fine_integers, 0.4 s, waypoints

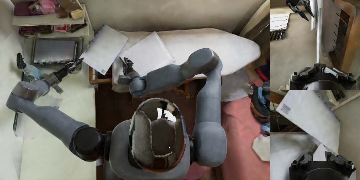R 525 140 118, 77 32 -55, 62 -20 76, 31. L 519 394 119, 71 -70 -7, 6 16 -99, 4. Camera -34 53 1270, 31 1 -95, 6 -100 1
52511,14003,11842,18069,17269,12632,3084,51948,39390,11926,-6014,18320,-16029,377

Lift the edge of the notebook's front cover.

53129,13213,12735,18047,17254,12636,3034,50392,35836,12216,-6039,18314,-16110,0
